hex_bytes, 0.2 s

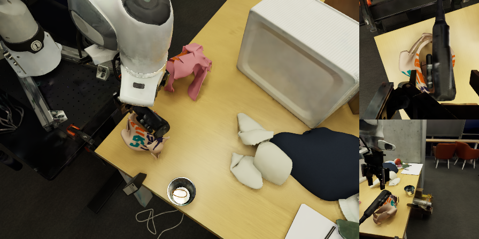R -101 551 376, -16 97 18, 77 1 64, 75. Camera 751, 0 86 50, 100 0 0

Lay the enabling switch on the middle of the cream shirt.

8007F87B28037F77FB279
